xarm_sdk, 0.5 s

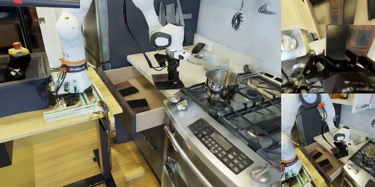R 501 -179 20, 0 -2 -100, 28 96 -2, 88. Camera -135 -1142 638, 35 78 -52, 91 -41 0
arm.set_servo_cartesian([501.2, -178.8, 20.2, -179.1, 0.2, 163.9])
arm.set_gripper_position(850)

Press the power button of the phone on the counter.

arm.set_servo_cartesian([501.0, -177.6, 8.0, -179.0, 0.2, 163.8])
